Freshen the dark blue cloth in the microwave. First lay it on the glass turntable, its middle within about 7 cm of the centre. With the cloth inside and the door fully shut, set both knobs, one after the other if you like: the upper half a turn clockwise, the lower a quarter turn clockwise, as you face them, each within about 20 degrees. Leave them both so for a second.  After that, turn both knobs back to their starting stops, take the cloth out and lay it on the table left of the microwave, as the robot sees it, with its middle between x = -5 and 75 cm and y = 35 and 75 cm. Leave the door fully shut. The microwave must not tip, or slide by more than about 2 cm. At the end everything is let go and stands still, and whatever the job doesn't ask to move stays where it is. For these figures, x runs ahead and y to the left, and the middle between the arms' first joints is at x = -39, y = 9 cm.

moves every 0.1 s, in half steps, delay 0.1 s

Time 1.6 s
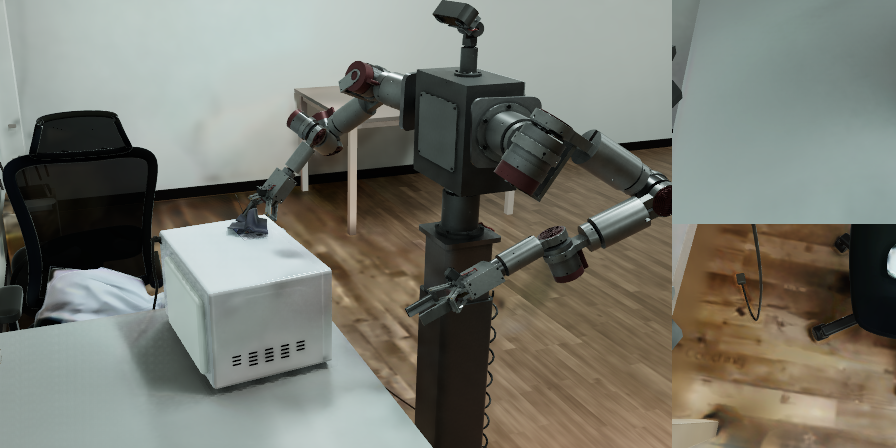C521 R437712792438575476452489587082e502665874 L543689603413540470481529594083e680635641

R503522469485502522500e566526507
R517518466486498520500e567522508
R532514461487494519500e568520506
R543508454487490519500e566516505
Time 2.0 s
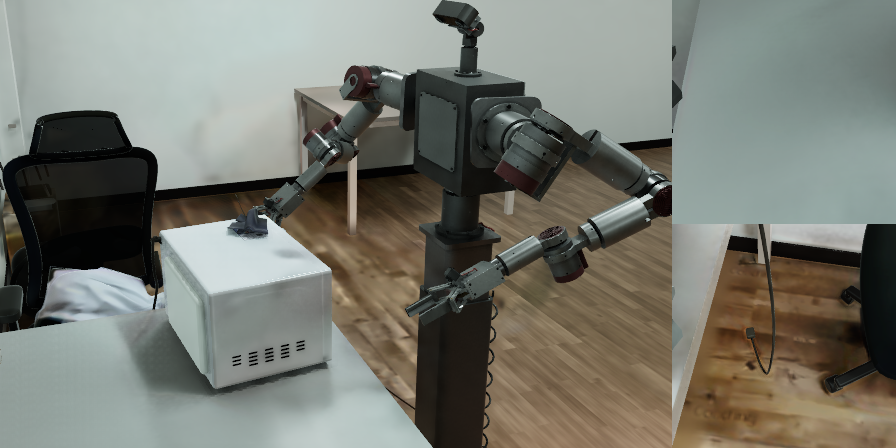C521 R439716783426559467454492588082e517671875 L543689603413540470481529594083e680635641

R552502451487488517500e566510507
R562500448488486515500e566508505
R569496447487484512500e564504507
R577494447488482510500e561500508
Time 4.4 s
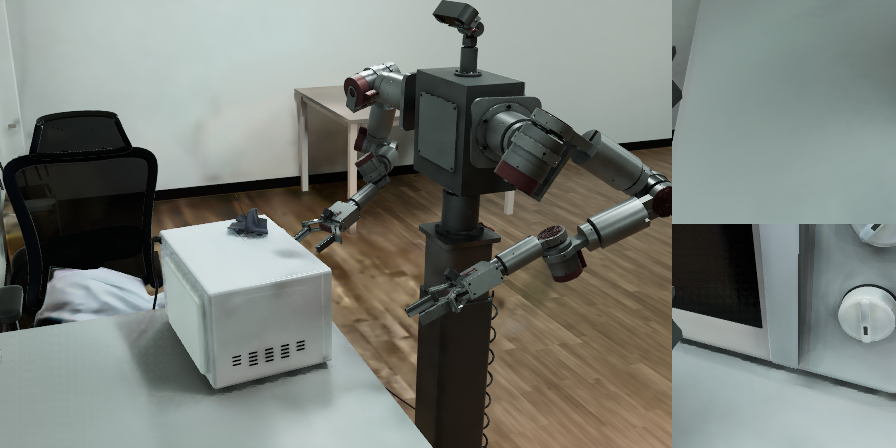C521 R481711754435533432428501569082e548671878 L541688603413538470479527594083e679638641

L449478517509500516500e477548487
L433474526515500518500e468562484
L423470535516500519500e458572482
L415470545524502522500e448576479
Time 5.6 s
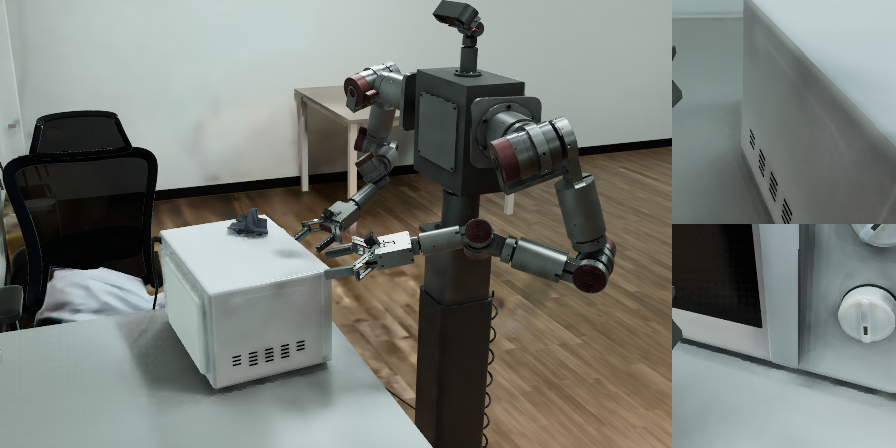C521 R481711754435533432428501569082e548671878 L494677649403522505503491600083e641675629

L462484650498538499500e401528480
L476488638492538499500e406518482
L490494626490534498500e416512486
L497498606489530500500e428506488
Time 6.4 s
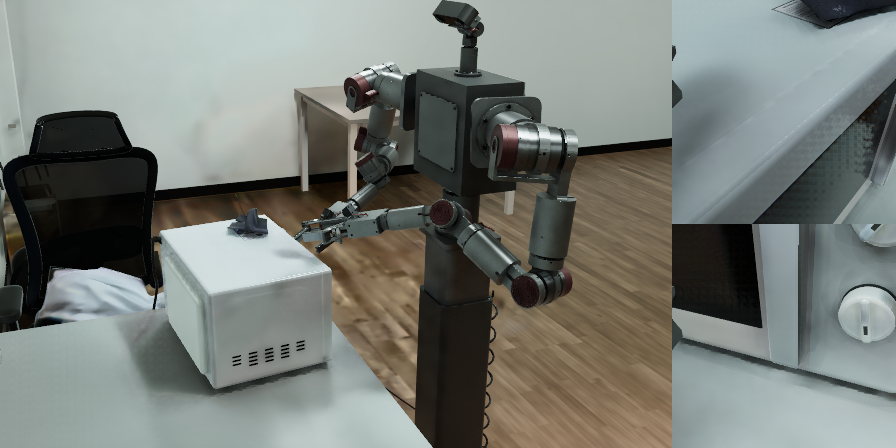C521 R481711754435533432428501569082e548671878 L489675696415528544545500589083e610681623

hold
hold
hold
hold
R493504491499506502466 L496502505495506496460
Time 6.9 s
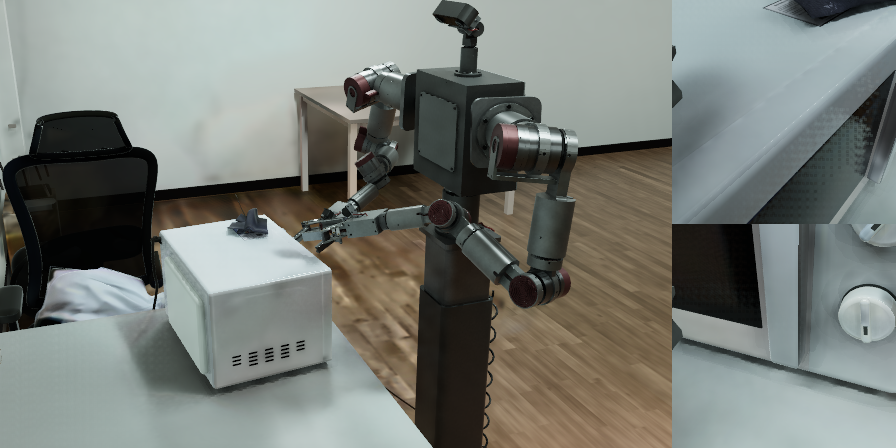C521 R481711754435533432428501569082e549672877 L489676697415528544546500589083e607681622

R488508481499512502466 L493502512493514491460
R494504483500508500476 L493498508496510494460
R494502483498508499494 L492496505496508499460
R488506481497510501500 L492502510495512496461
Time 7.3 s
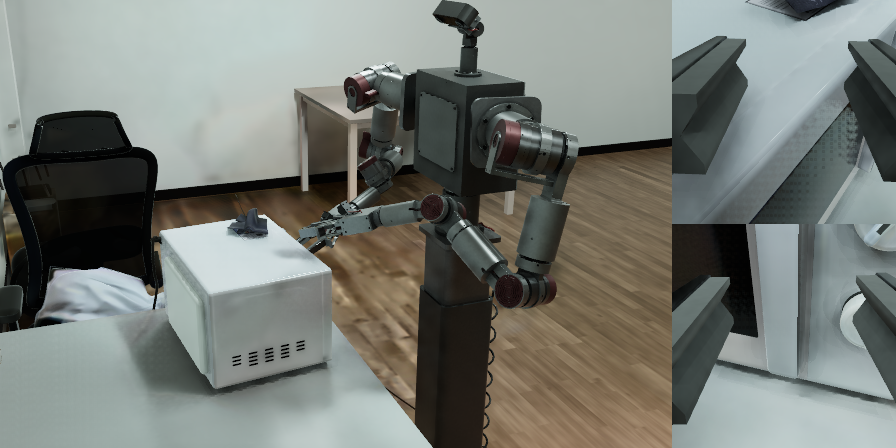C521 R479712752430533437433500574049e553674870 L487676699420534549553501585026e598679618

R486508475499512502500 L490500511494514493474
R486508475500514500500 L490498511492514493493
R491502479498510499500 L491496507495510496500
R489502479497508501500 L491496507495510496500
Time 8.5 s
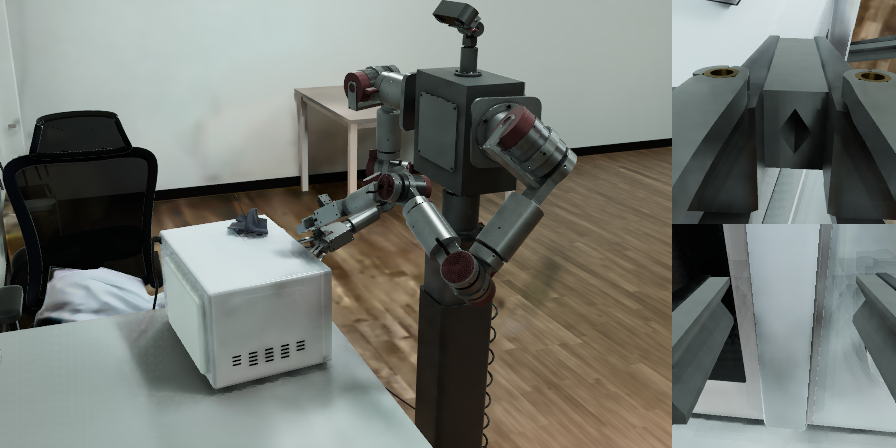C521 R469717740419531449447499585049e558681847 L483678707444552565576501565000e569662606

R497500497498502499460 L489496513492516493500
R504500501500500500464 L493496508498510495500
R508500503500500500473 L497494503
R517500506500502500473
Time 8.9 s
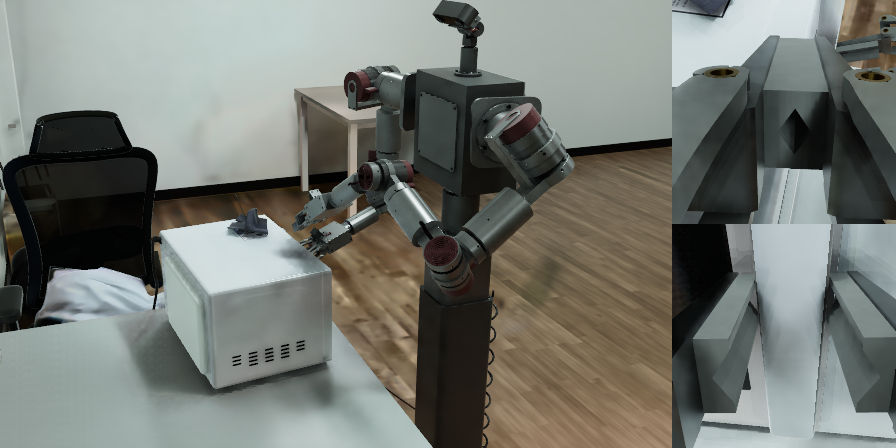C521 R469718739419531449447500585028e558681846 L481678709453557567582500557000e560655605

R524500509500504500473
R526502510
R527502508502502501490
R527500508
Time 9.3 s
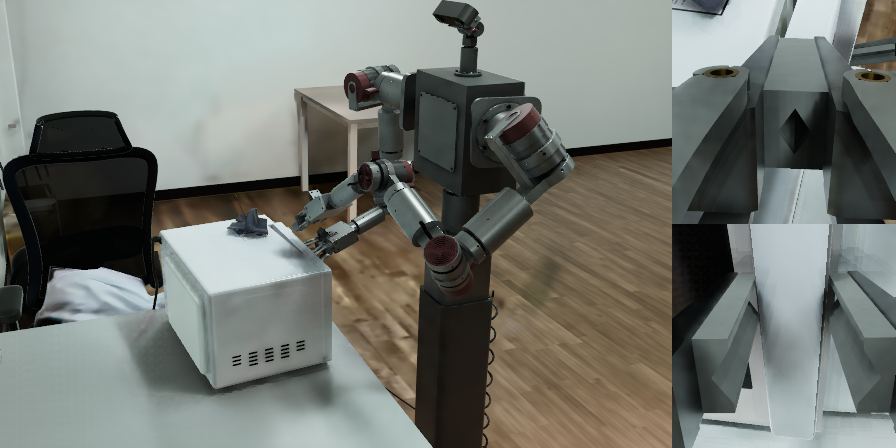C521 R474718741418531451449501586029e561680846 L481678709453557567582500557000e560655605

R528500506502504501490
R529502509
R530500507
R521500506500502500490
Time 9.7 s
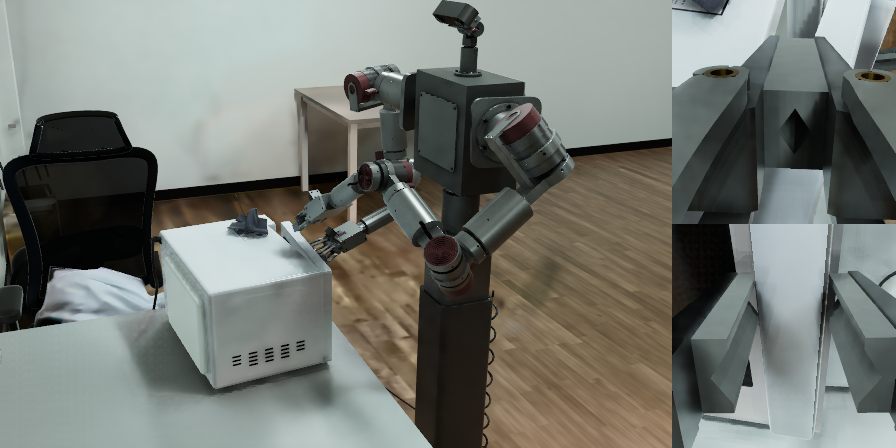C521 R480718743417531453451500587029e565679846 L481678709453557567582500557000e560655605

R520500503
R525500503500502500490
R528500506500504500490
R528500504e501500498
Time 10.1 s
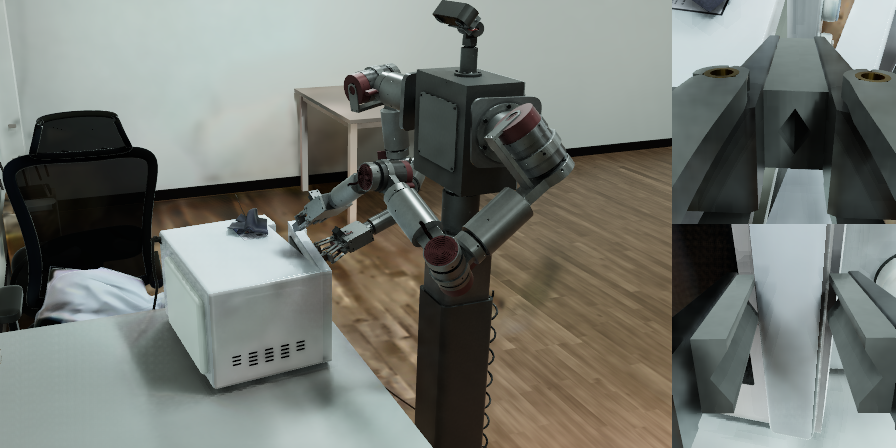C521 R484718744416531455453501588029e567678846 L481678709453557567582500557000e560655605

R528500504502502501490e498502499
R523498502
R523498502500502500490
R526500503
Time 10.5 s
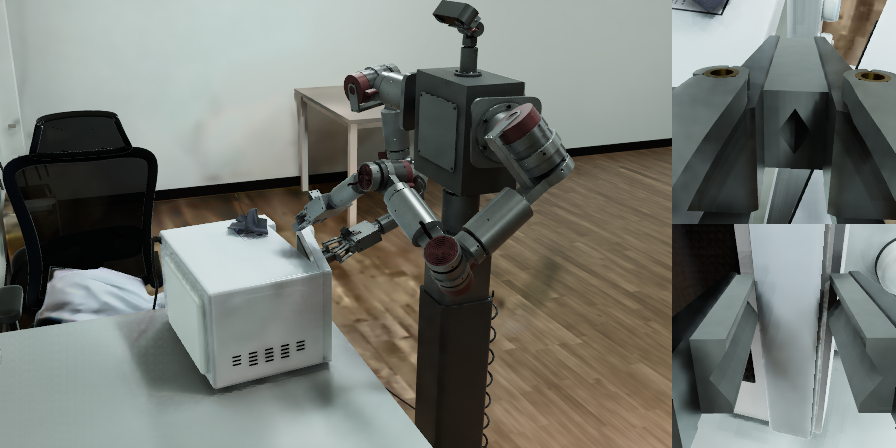C521 R490718744416531456454500589029e568677846 L481678709453557567582500557000e560655605

R525500503500504500490
R513500500502502501524 L499512502
R503500499502500501524e487506500 L499524504
R500500500500500500521e482508502 L500520504
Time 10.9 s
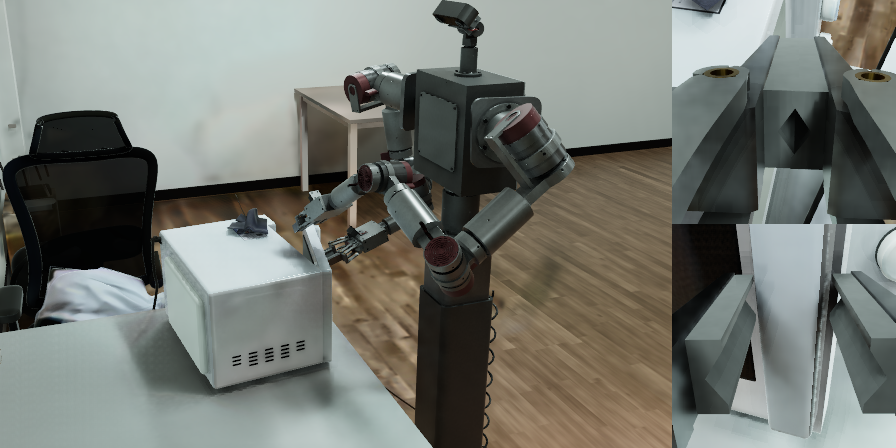C521 R493718745415531458455500590039e570677845 L481679709453557567582500557000e561656605

R505494504500500500505 L500520504
R512492509 L499524504
R515494512500498500500 L500528504
R515494510 L500528506
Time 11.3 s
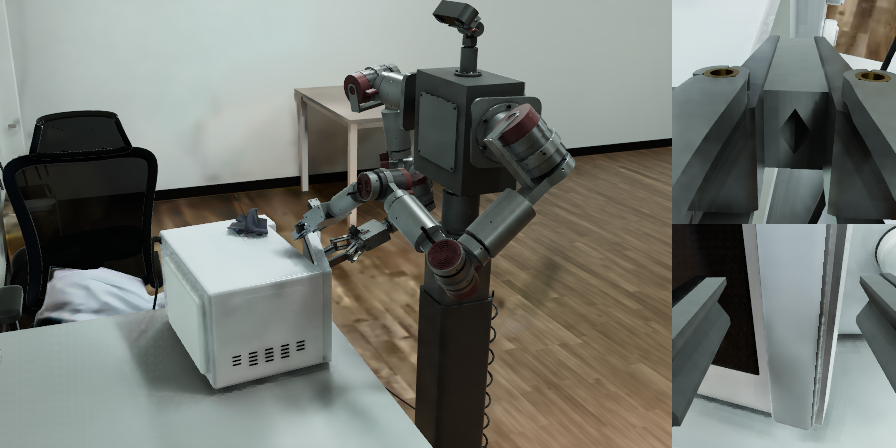C521 R495717746415531457455500589051e569677847 L481685709453557567582500558000e563658606

R514494509 L500528506
R505490515499494502532e485500535 L500520504
R497486520497488501532e473500556 L501514503
R491486524499486502521 L501512503
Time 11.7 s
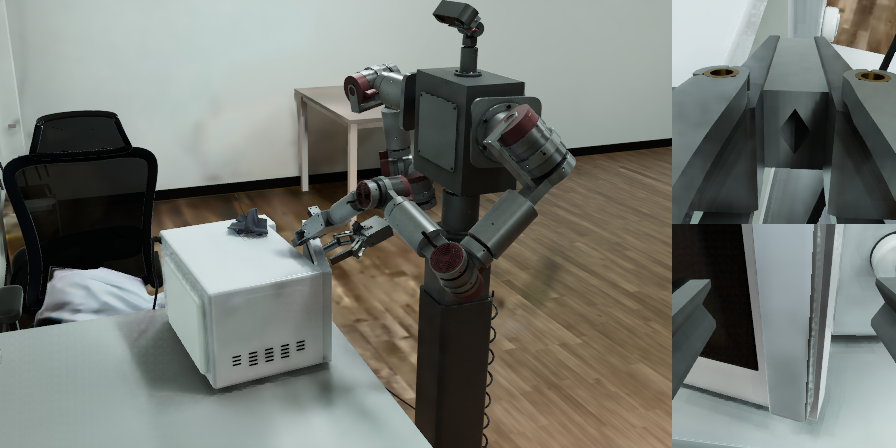C521 R497714748416530454452500588070e568676851 L480689710453557567582500558000e564659606

R490488526501486503505 L500514504
R493490525499488502500 L500512504
R492490523499488502500 L501506503
R489490519499488502500
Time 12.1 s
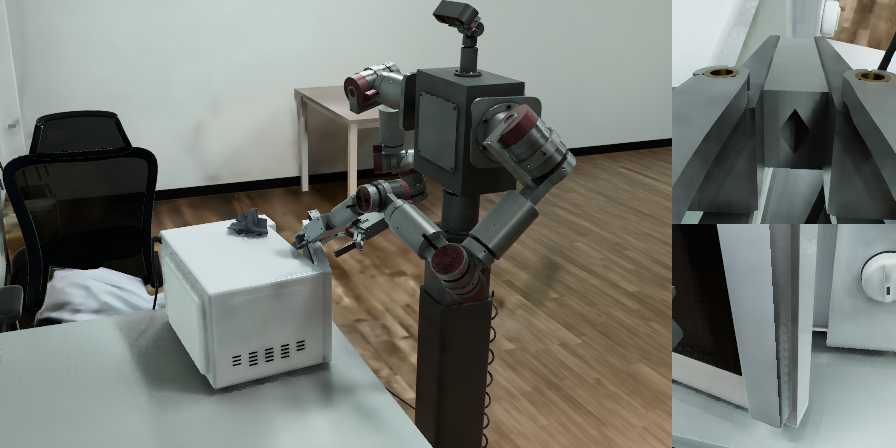C521 R495711753422529445443500582082e562675864 L480691710453557567582500558000e565660607

R489492517500490500500
R490492515502490501500
R493492514499492502500
R493494514499494502500
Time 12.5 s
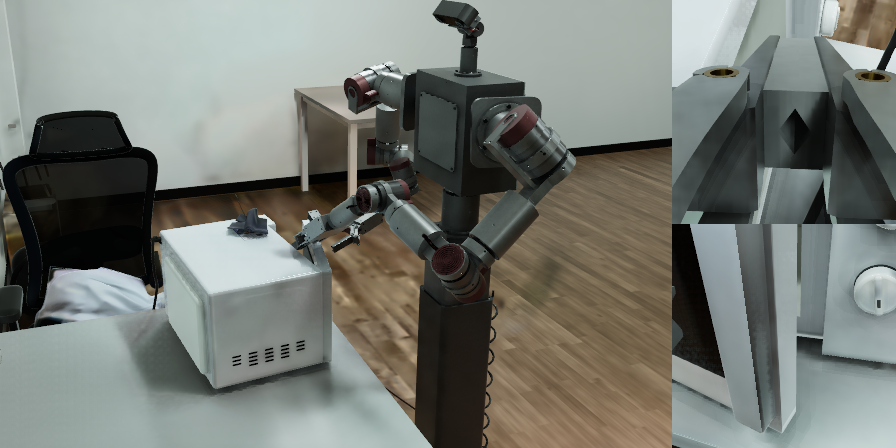C521 R493709756425528440437500578082e557673872 L480691710453557567582500558000e565660607

R493494512501492503500
R494496511500494500500
R495496509500494500500
R495496507
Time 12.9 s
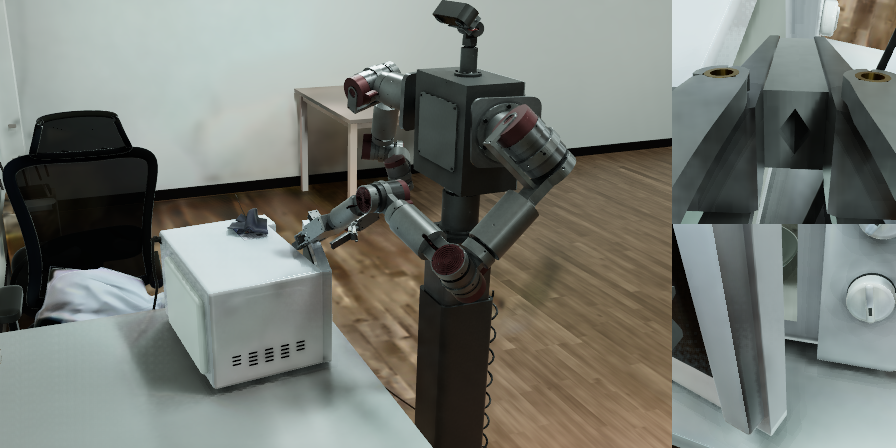C521 R492708757428527436433500575082e553671877 L481691710453557567582500558000e565660607

R495496507499496502500
R495496507
R495496507500496500500
R496496505
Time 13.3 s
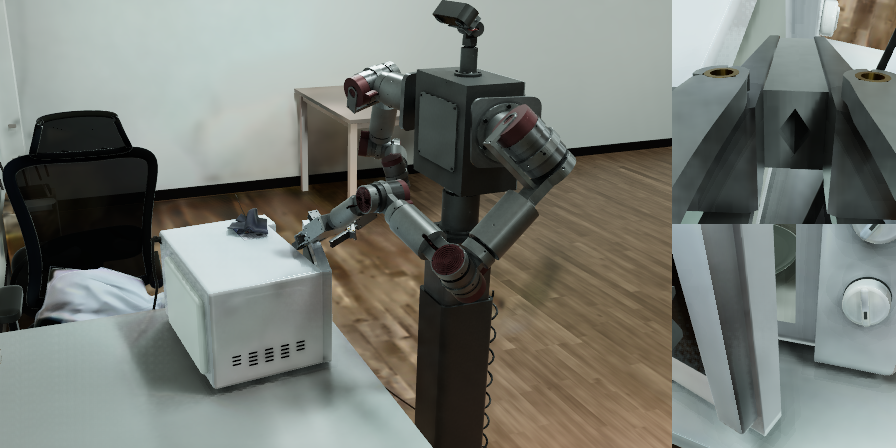C521 R491707759430527434432500573082e551670880 L481691710453557567582500558000e565660607

R498498506502496501500e502490511
R499498504e505490510
R498498506500498500500
R499498504
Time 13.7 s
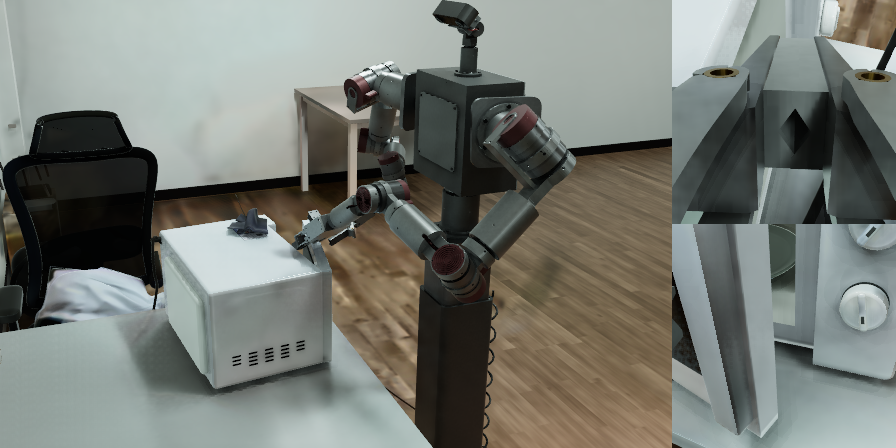C521 R491706760431527433430500571082e550668882 L481691710453557567582500558000e565660607

R499498504499498502500
R497498503500496500500
R496498505
R496498505500498500500
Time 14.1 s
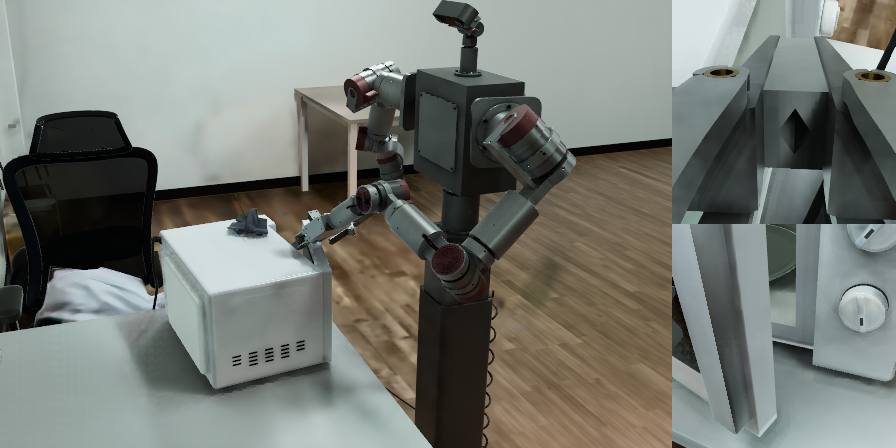C521 R490706760432527431429500570082e549667884 L481691710453557567582500558000e565660607

R499498504
R499496504499498502500e508492507
R499498504e507490509
R499500504500498500500
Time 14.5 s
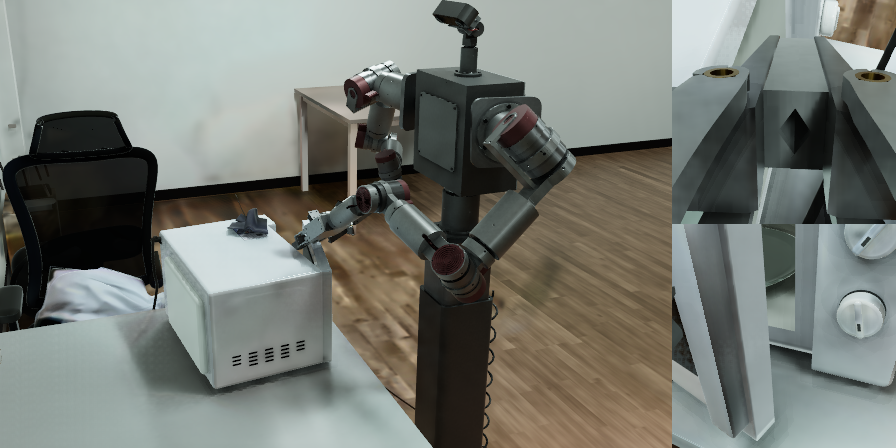C521 R490705761433526430428500569082e549666885 L481691710453557567582500558000e565660607

hold
hold
hold
hold
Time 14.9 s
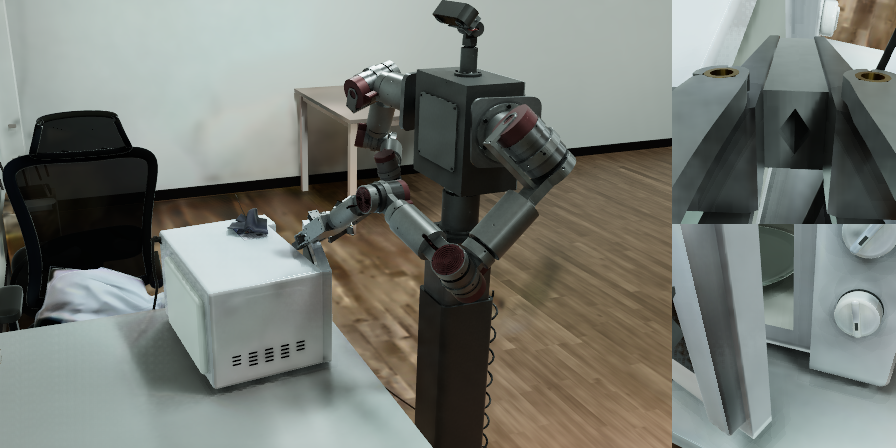C521 R490705761434526430427499569082e548665886 L481691710453557567582500558000e565660607

R496502500e494498504
R482506502501494498500e483494511
R464506504503488499500e472486519
R449500507500486500500e459480525
R439482503496484500500e449478528
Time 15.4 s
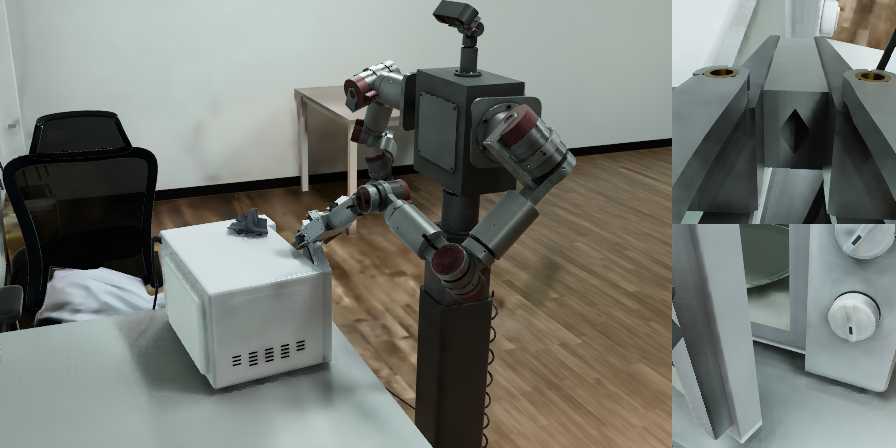C521 R484706761439527425423501563082e543663889 L481691710453557567582500558000e565660607

R432456500494482504500e442472530
R433426497489480507500e442466530
R436400493484478509500e442460530
R450388492483478511500e446460525
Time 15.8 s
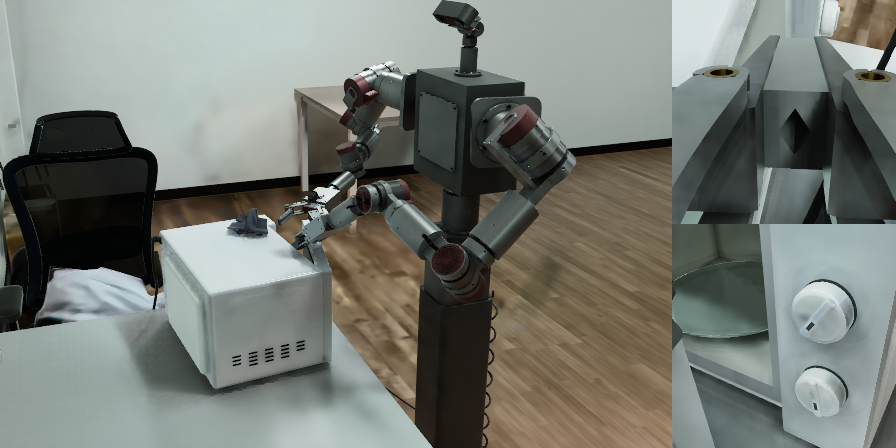C521 R470691760450517415414503551082e532657895 L481691710453557567582500558000e565660607

R464386493485480512500e454462521
R479404494488486510500e467470513
R491440497491492507500e485484507
R498476499497496503500e497494503
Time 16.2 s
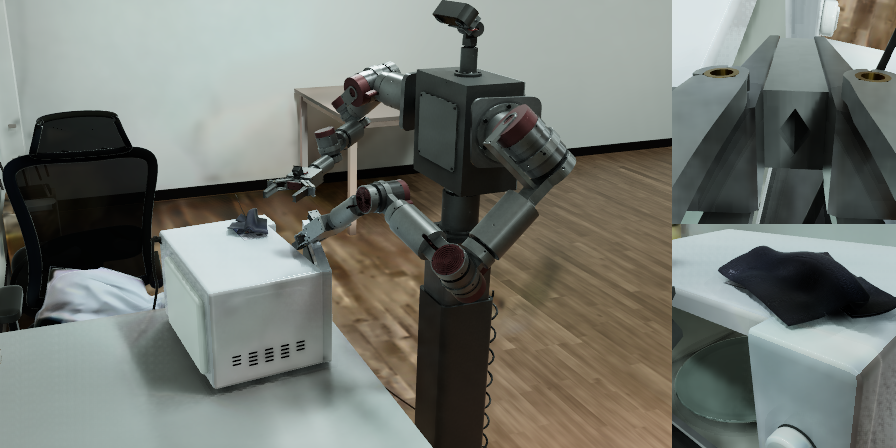C521 R465672758459506409409500541082e524651898 L481691710453557567582500558000e565660607

R497496501
hold
hold
hold
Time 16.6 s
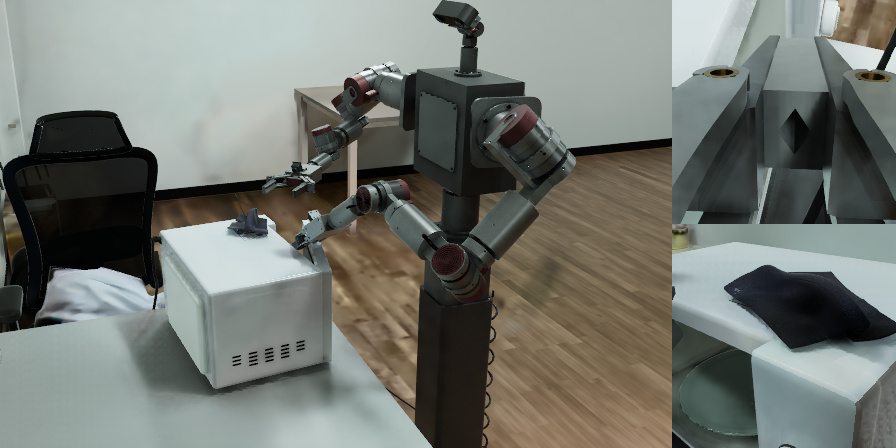C521 R464671759459506409409501541082e524651898 L481691710453557567582500558000e565660607

hold
R494496500499502502500e503504497
R475488499497508503500e501510492
R451476501495514502500e495518485
R429466501493522502500e486524480
R415460505494528504500e485532471
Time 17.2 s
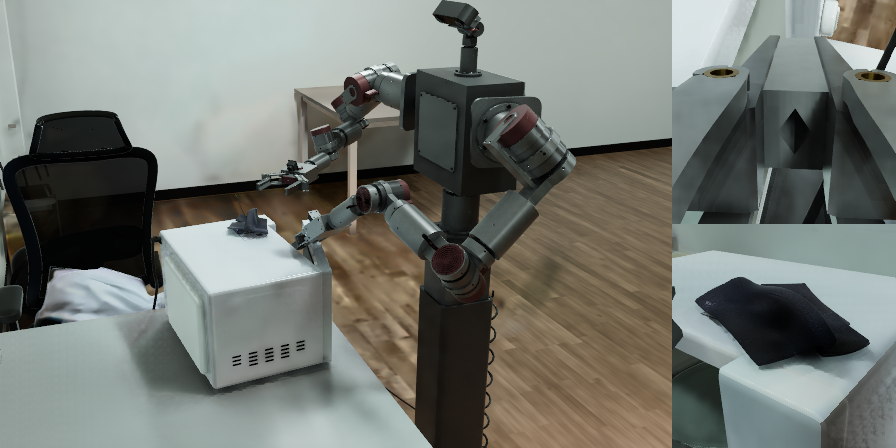C521 R454668760450503414414500550082e522654895 L481691710453557567582500558000e565660607

R408460506494530500500e482536463
R406466506493530495500e475540457
R411474503496528492500e472542449
R426486498502524488500e469540446
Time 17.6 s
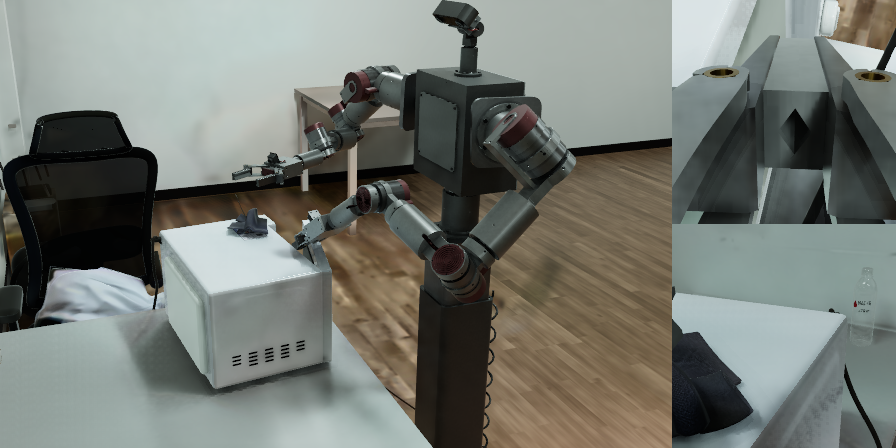C521 R436662761432502426426501568082e517661887 L481691710453557567582500558000e565660607

R443498487504520482500e463538439
R465508474507514481500e460536434
R489512460510504480500e459532432
R511514447512496479500e459524432
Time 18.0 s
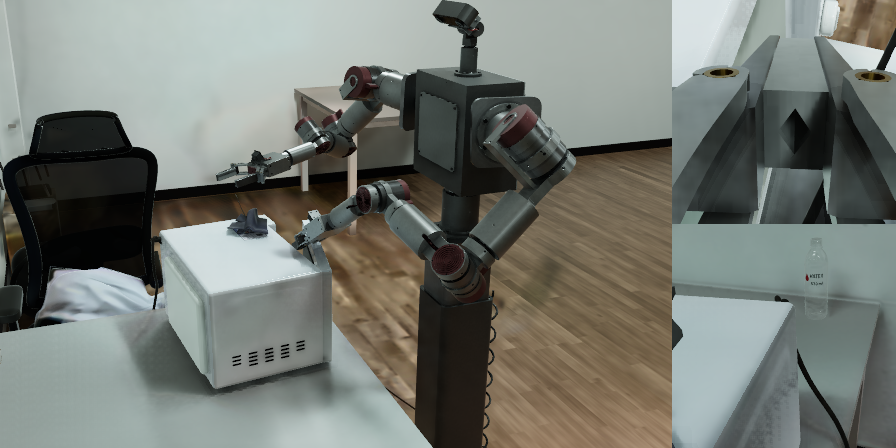C521 R427664759426515435435504576082e511668876 L481691710453557567582500558000e565660607

R533518440514488480500e459518432
R550512435517480483500e460514434
R562510436518476487500e463508437
R567504440514474490500e468504443
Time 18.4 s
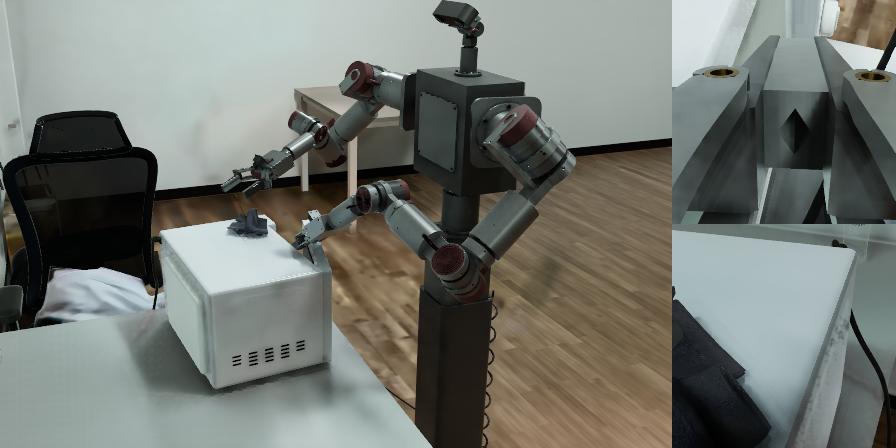C521 R436669745438535430426503567082e502671862 L481691710453557567582500558000e565660607

R566500450514476492500e471502451
R560498460511478493500e475500457
R546496472507482498500e483498470
R527496484504490500500e491498484
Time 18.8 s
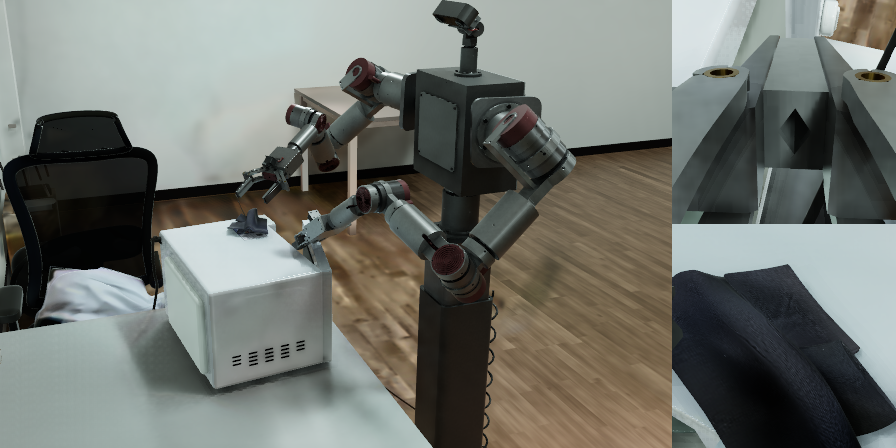C521 R449670737451544425416500555082e498672853 L481691710453557567582500558000e565660607

R511498493e495500490
R501498496
hold
hold
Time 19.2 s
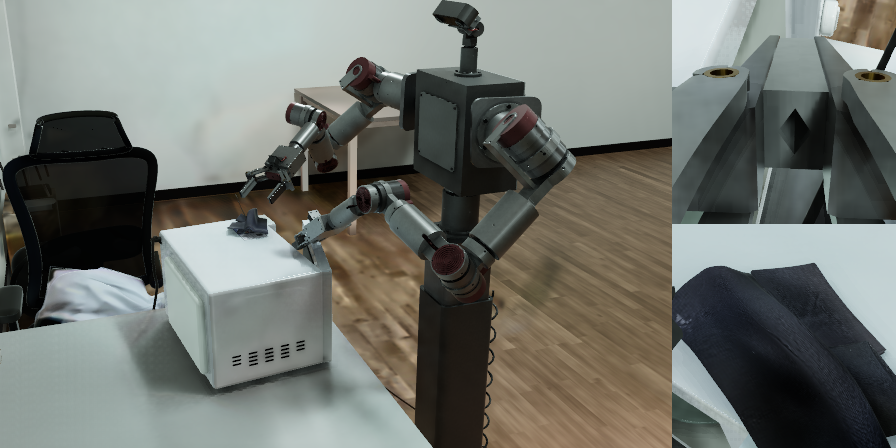C521 R450670736452545424415500553082e496672852 L481691710453557567582500558000e565661607

hold
R501502498500496500500 L512500502499502502500
R501504498502492501500 L524500505499504502500
R501504496503490499500 L528502504498506499500
R498502499501492498500 L520502503
R498502499501494498500 L520500503500506500500
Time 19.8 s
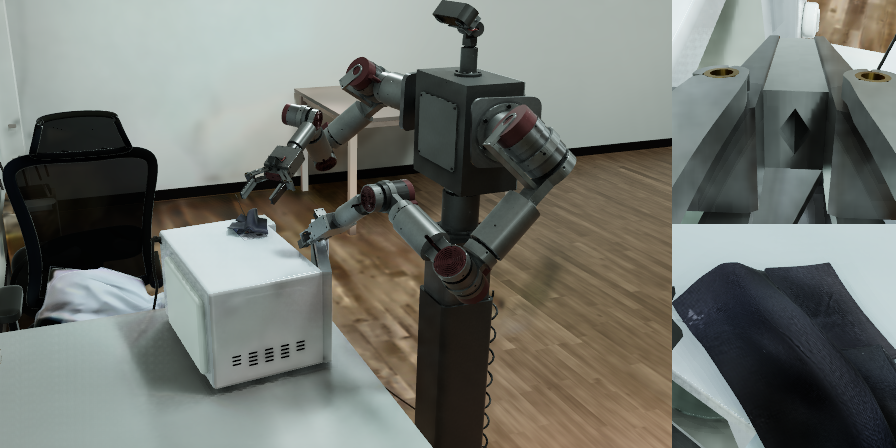C521 R451670735458545422412500548082e495671853 L485690713455557568584501555000e566661606

R499506497502492501500 L525500503500508500500
R499504497502490501500 L528500500500508500500
R499504497503490499500 L529500502500508500500
R497504497503490499500 L529502502501508498500
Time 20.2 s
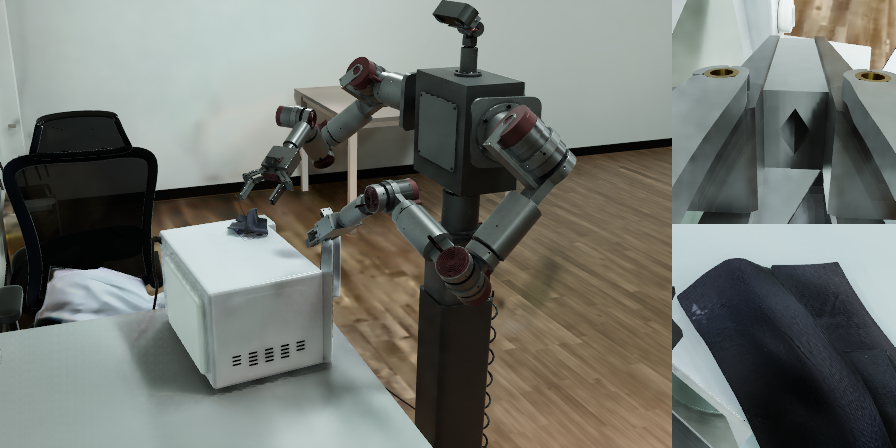C521 R451671734463547420409499542082e494669855 L491690713459557571587501550000e567661604

R497504497503490499500 L529502502500508500500
R498502499500492500500 L525502501500508500500
R498502499500492500500 L526502499500508500500
R499506497503490499500 L527500497500508500500
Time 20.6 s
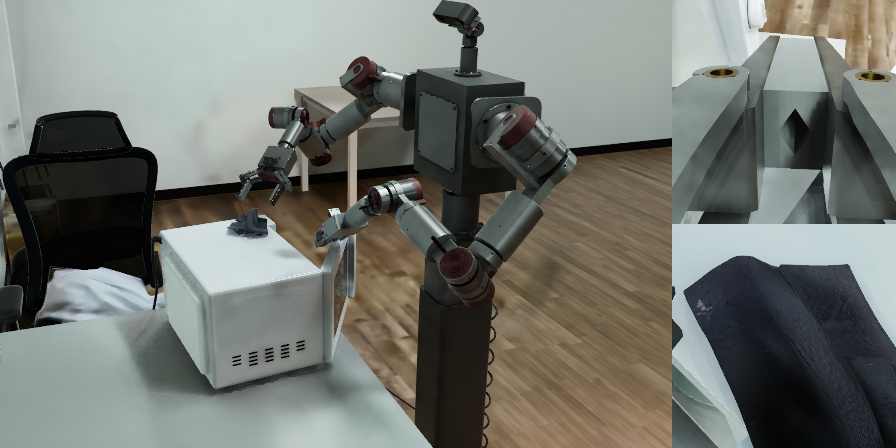C521 R451672734468548418407499535082e492667856 L496690714463557574590502544000e569660602

R499504497503490499500 L527502495500508500500
R497502497501490498500 L529502496501510498500
R497502497501490498500 L529502496499510497500
R499502497503490499500 L529500496500508500500
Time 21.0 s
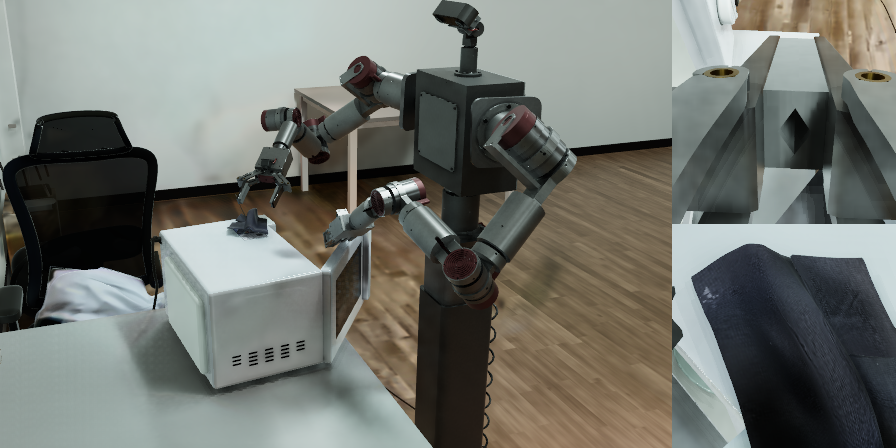C521 R451673733475549417404499528082e490666856 L503691713469557576593501537000e570660599

R498502499502492501500 L523500496500508500500
R496502499500490500500 L521496495500508500500
R497506497503488499500 L523490496500508500500
R498504495503488499500 L524488494500508500500
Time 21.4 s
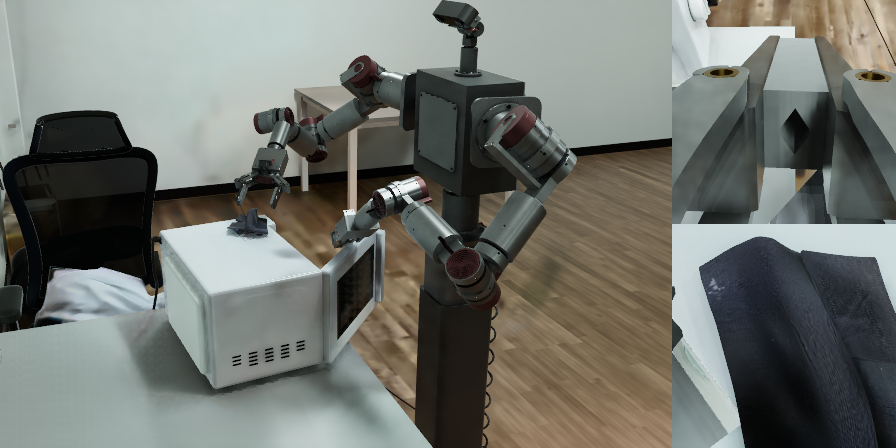C521 R451674732482551416402499520082e488665856 L509690713474557578595501531000e571658597

R498502495503486499500 L524488492500510500500
R497502497501488498500 L519490494500508500500
R497500497501490498500 L506484496
R499502497501490498500 L499476497
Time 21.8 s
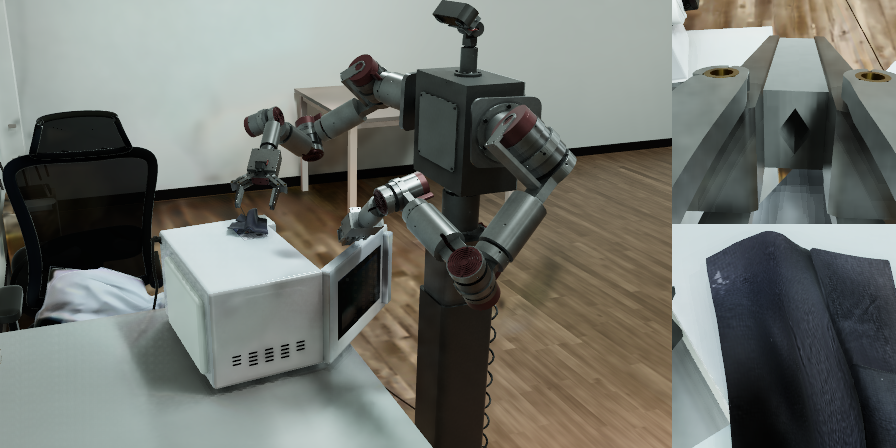C521 R451675732490553416401499511082e485663853 L512688712478557579597501526000e570656595

R497500497501490498500 L497470497
R497502497503490499500 L496470499
R498502495502490501500 L494470498
R498502495500490500500 L494470498
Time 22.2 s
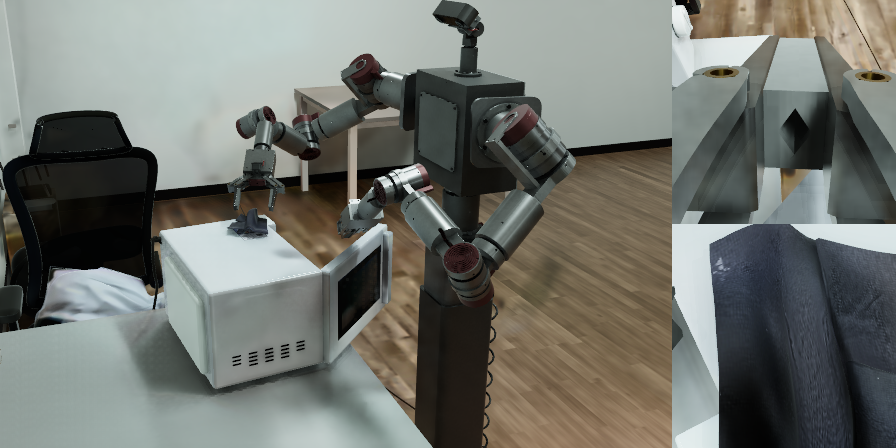C521 R451676731496555416400499504082e483662851 L512682711478557579597501526000e568654594

L498482499
R498502499501496498500 L504484495
R498508499501494498500 L509478493
R497510497500494500500 L509474493
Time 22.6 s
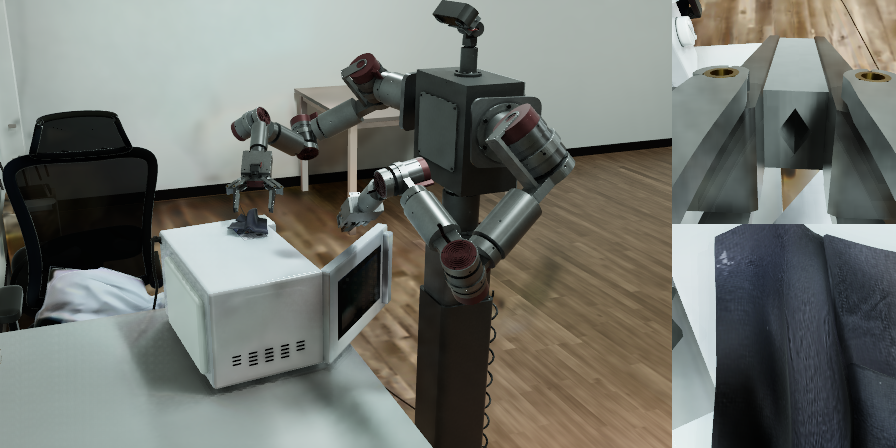C521 R451677731500555417400499499082e482661850 L512678711478557579597501526000e567653594

R497512497500494500500 L510474491
R499510497500494500500 L510474491
R499510497501494498500 L510474491
R496508499 L508480495
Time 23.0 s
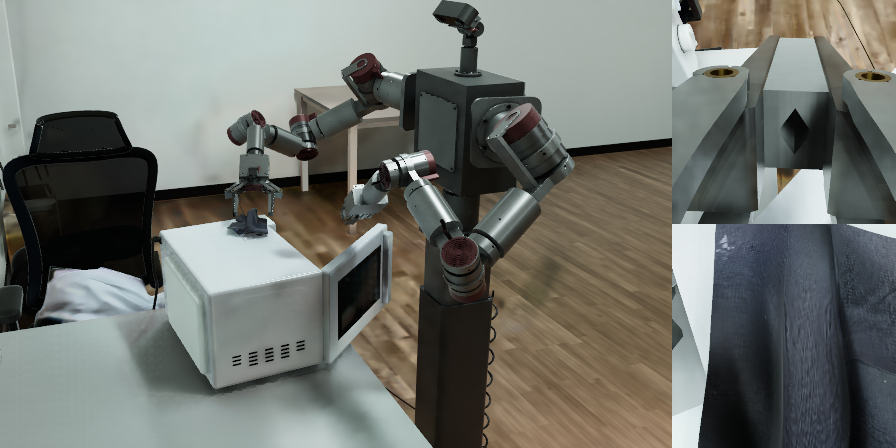C521 R451681730505556417400500494082e481661848 L515672709478557579597501526000e566651592

R496512499 L508482495
R497522501 L512478492
R497528501 L512476490
R497520501 L509484493
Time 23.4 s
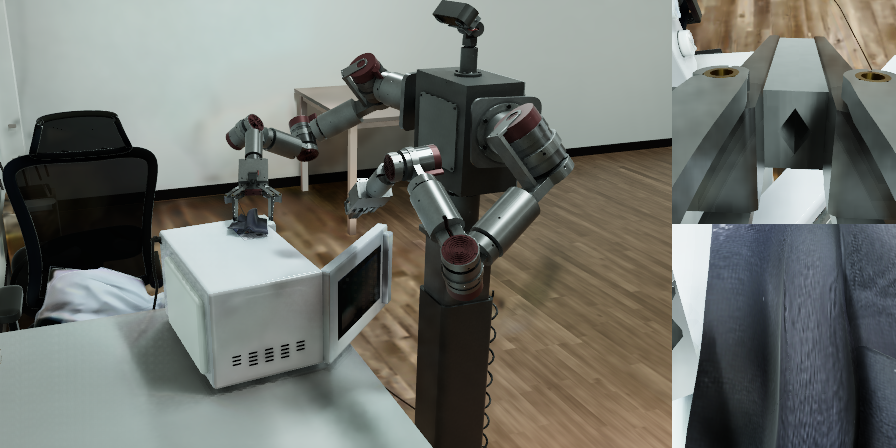C521 R451684730506556417400500493082e482662847 L517668708478557579597501526000e566649591

R498504499500500500460 L503494499e497506508
R497498501500498500460 Le498508510
R497496501500500500460
R497498503501502498460
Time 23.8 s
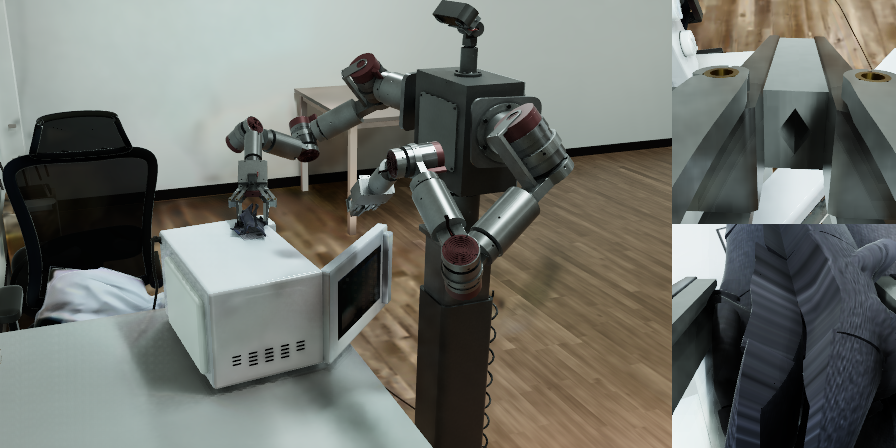C521 R450683729506555417400499492046e482662847 L518667707478557579597501526000e566649591

R499498504501500498460
R499498502500500500460
R497500501500502500460
R497500503500502500460
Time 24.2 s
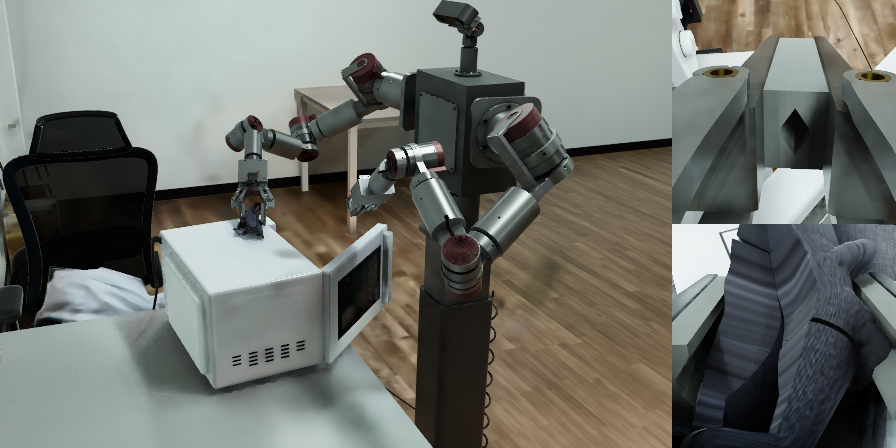C521 R451683729506555417400499492044e482662847 L518667707478557579597501526000e566649591

hold
hold
R497490501
R497478501
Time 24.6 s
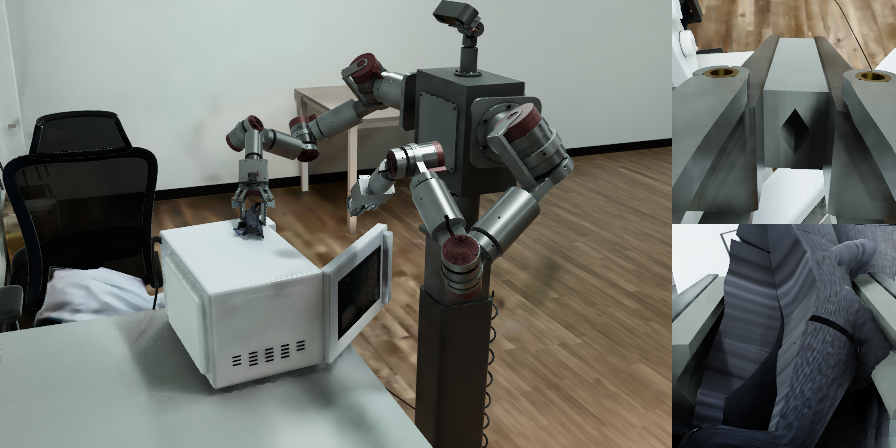C521 R451683729506556417400499492043e482662847 L518667707478557579597501526000e566649591

R497478501
R496478500
R496478500
R496478500 Le498508510
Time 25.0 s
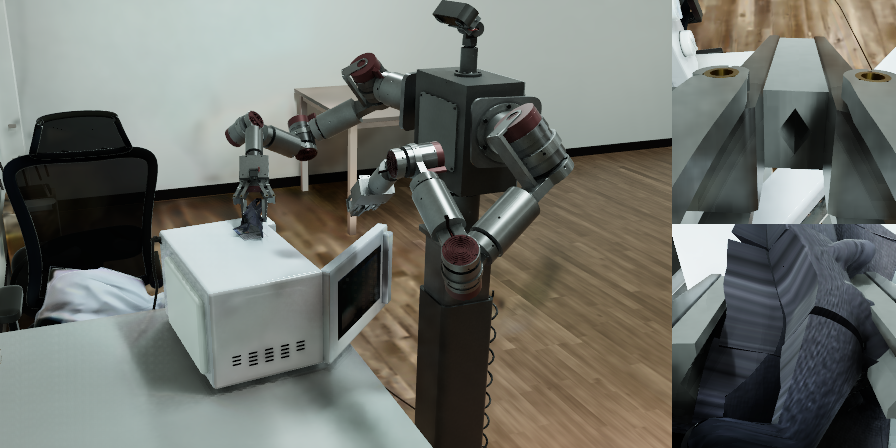C521 R452680729507556418400500492041e481661846 L518667707478557579597501526000e566649591

R496480500 Le498510510
R496480500
R496482500498500499463
R496484500498500499463
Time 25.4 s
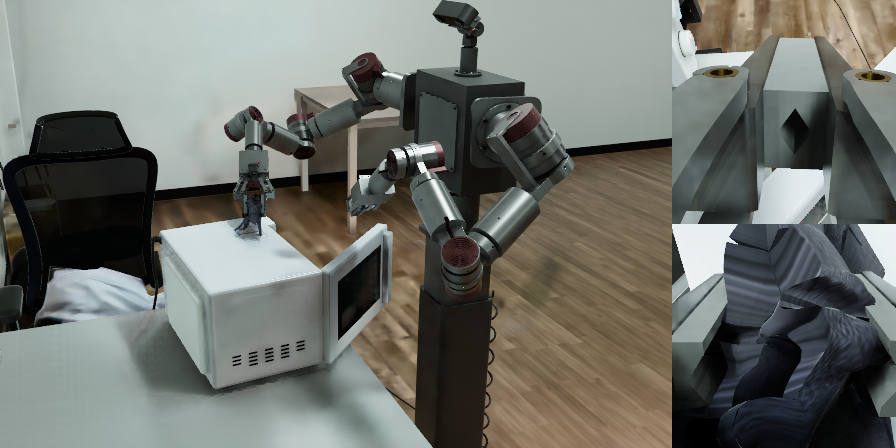C521 R452676729507556418400500492038e479659846 L518667707478557579597501526000e566650592

R500500500500500500463
R500500500
hold
R497496501
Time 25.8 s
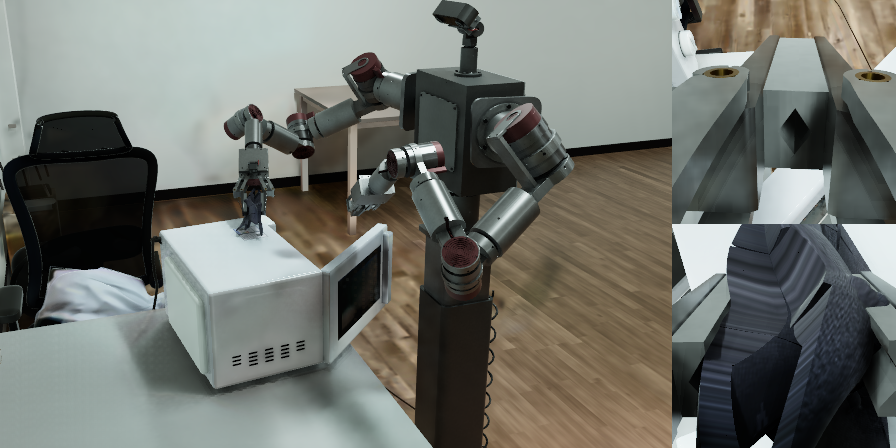C521 R452676729507556418400501492038e479659845 L518667707478557579597501526000e566650592

hold
hold
hold
hold
